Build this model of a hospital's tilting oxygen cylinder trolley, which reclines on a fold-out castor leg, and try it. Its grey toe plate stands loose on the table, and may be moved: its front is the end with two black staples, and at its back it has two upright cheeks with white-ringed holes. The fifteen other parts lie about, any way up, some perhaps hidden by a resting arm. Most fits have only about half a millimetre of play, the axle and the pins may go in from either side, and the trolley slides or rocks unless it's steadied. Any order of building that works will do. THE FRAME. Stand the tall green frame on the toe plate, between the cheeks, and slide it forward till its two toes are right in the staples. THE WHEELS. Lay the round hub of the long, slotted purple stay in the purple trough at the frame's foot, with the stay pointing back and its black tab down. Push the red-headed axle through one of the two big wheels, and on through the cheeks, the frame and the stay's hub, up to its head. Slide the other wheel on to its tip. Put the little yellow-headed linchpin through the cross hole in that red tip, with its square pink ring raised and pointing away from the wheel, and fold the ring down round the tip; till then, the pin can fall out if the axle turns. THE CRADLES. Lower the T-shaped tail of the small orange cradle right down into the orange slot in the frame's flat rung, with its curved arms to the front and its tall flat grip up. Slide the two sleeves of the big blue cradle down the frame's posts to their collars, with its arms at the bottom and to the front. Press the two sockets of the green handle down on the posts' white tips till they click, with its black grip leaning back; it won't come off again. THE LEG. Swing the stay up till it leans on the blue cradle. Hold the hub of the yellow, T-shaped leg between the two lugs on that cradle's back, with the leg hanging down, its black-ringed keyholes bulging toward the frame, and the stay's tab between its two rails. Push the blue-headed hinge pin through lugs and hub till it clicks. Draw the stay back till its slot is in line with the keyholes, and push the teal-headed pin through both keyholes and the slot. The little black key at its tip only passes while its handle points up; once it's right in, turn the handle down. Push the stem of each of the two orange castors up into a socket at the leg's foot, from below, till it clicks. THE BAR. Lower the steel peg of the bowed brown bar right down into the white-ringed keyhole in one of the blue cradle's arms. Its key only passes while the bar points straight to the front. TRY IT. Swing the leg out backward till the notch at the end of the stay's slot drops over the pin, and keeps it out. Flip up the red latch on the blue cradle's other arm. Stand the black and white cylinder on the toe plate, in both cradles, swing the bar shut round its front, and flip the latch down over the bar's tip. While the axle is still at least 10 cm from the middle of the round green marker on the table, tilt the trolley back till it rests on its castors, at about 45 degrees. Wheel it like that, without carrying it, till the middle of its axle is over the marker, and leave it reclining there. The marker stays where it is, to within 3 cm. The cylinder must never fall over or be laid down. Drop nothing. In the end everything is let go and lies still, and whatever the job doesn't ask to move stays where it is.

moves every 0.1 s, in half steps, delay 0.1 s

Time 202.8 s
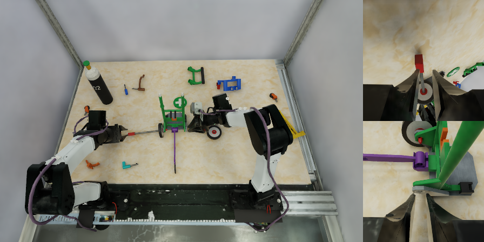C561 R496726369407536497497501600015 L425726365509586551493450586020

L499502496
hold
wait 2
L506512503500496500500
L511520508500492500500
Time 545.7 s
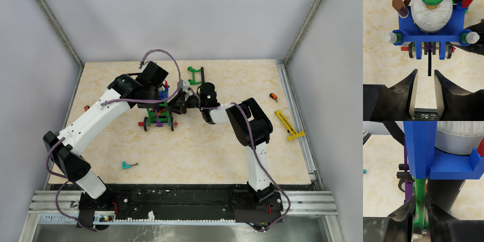C561 R470703384400499500500500600012 L462678374497579562600504499026

L504506503
L503506505
L501506506
L501506506
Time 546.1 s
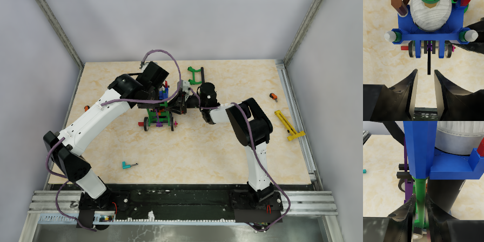C561 R470703384400499500500500600012 L462678373497579561600505499026

L499506504
L497502504
L496498501
L498498502
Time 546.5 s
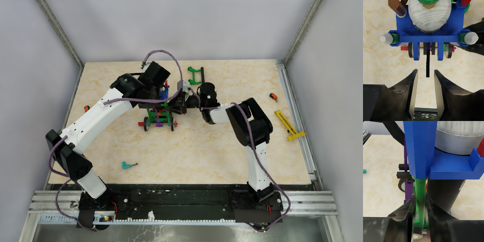C561 R470703384400499500500500600012 L462679374496579561600506499026

hold
hold
hold
hold
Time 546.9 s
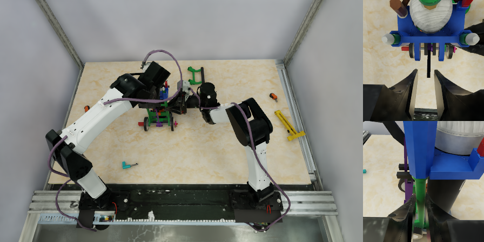C561 R470703384400499500500500600012 L462679374496579561600506499026

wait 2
R500498500500500500515
R500500500500500500515
R500500500500500500514
R500492502
R499488504506500503500
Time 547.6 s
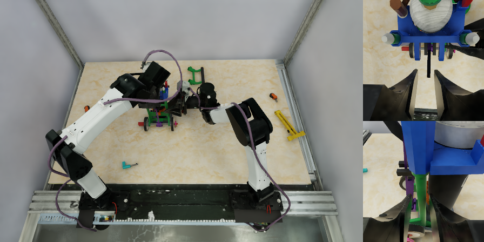C561 R470704384400501500500503600025 L462679374496579561600506499026

R499488504506500503500
R499488504506500503500
R512486504506502503500 L498500488498500502500
R523482506 L498500475495500503500
R541480507504504499500 L492490464
R552474505503504496500 L485478457498498502500
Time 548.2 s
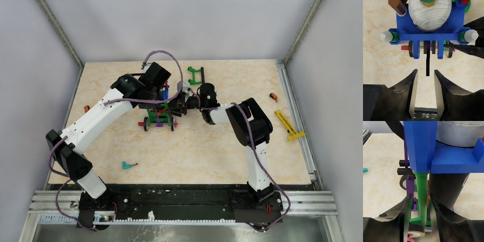C561 R471705384400501501501503600025 L463679372495580560600507498026

R574466504499506492506 L454464470504492501510
R588456496498506489506 L428450484510486500510
R566456491499502492505 L432456493511488498508
R561468486496502489500 L420466503508486499500
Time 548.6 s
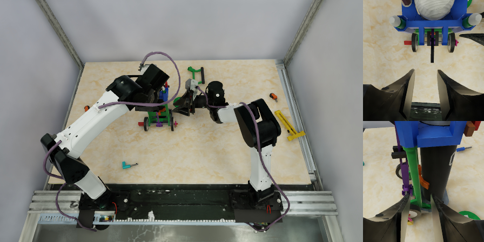C561 R482704386400505508508504600031 L459675369495578562600506500035

R556484483490502486500 L413480510508486503500
R557496477486504486500 L411490513505488507500
R563494476487506484500 L406486517507488505500
R568490479487508484500 L409476523512490504500
